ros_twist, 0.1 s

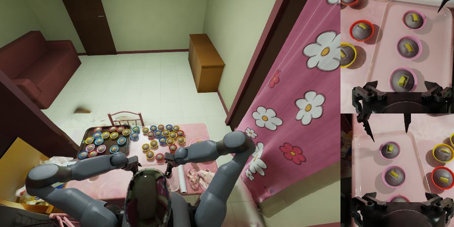R 335 -24 116, 7 41 -91, 99 -16 0, 103. L 335 150 85, 6 -34 -94, -98 -20 1, 99. Camera -81 -64 1206, 67 -2 -74, -5 -100 -2

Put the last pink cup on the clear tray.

right_twist: {linear: {x: 0.000, y: 0.000, z: 0.000}, angular: {x: 0.00, y: 0.00, z: 0.00}}
right_gripper: {position: 0.103}
left_twist: {linear: {x: 0.020, y: 0.065, z: 0.100}, angular: {x: 0.00, y: 0.00, z: 0.00}}
left_gripper: {position: 0.103}
